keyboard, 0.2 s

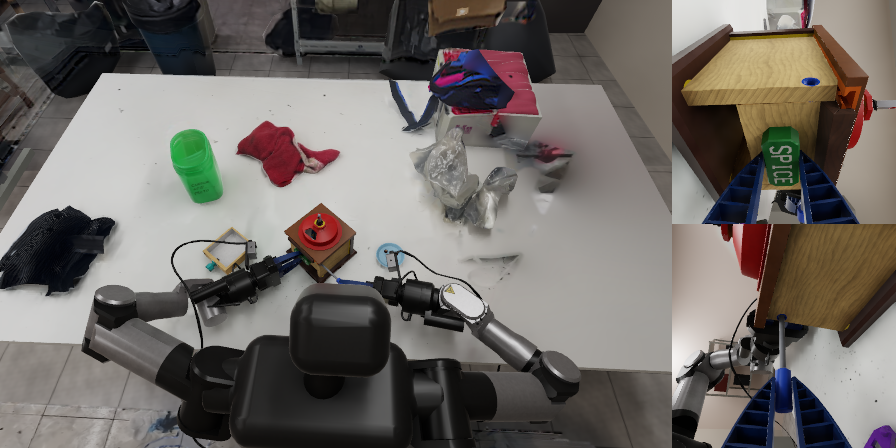R 20 952 432, -95 13 28, 19 96 18, 14. L -110 975 527, 87 1 50, 1 -100 1, 28. Camera 1051, 0 83 55, 100 0 0

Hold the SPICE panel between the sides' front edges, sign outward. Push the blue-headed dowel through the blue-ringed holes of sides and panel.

R> a5 w6 x14 L> x28
